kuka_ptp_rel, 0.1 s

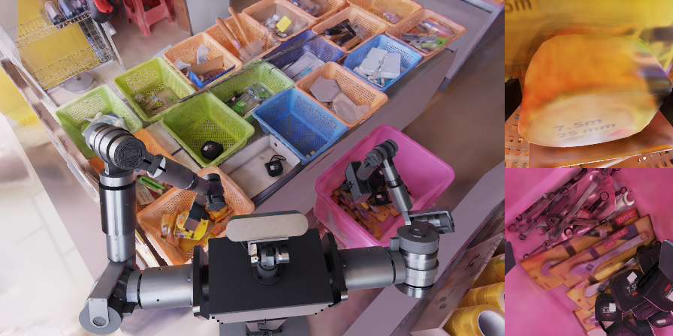R joints 137 -52 -109 -100 57 128 -61, 383 -415 -7, 2 3 -100, 100 2 2, 80. L joints -53 101 45 -123 -137 52 27, 287 253 96, -4 39 -92, -95 28 16, 75. Camera -150 36 1176, 51 -3 -86, -9 -100 -2

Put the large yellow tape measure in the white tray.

L: PTP_REL {A1 -0.75, A2 -0.43, A3 -1.40, A4 1.51, A5 -0.43, A6 0.85, A7 -0.95}
L: GRIP(33.7)
